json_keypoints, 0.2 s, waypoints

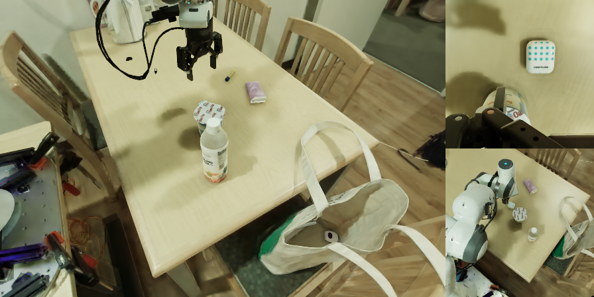R 614 152 147, 0 1 -100, 97 23 0, 87. Camera 358 -423 556, 31 54 -78, 87 -50 0
{"arm": {"points": [614.5, 151.7, 266.9, 561.9, 139.9, 147.0, 666.4, 164.7, 146.8]}}

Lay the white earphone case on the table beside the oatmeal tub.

{"arm": {"points": [616.6, 152.1, 266.5, 563.8, 140.2, 146.6, 668.7, 164.9, 146.4]}}
